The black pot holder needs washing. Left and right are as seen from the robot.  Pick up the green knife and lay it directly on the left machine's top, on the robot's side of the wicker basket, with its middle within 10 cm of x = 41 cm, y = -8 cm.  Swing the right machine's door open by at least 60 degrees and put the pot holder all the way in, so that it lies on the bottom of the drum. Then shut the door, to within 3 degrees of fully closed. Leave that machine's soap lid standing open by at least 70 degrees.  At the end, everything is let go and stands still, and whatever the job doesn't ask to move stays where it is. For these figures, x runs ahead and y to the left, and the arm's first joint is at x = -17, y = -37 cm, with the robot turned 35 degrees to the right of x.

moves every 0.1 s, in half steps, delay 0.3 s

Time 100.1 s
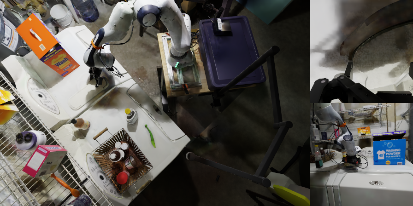C575 R384794368459575448562481424083e488670423

R579440430493492488500
R583440427493490488500
R587442428494490487500
R591446430496490488500
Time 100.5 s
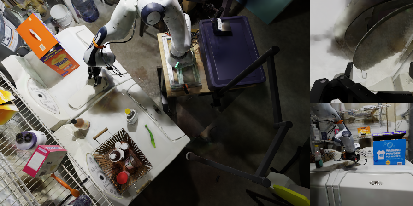C575 R385786366458575448561481423083e492666422

R588448442498494489500
R583452454499496490500
R578456460501498491500
R578466460502498494500
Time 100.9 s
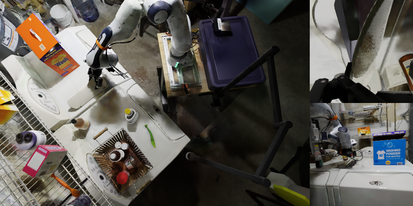C575 R391778356461574445563478425082e498661420

R577476459502498494500
R574488460
R571496460
R555490481502504497500
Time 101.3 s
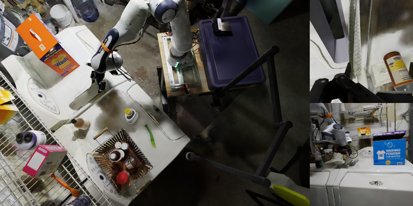C575 R400772347464574444564476427082e505658417

R538480503
R533452531
R532426550
R550402566
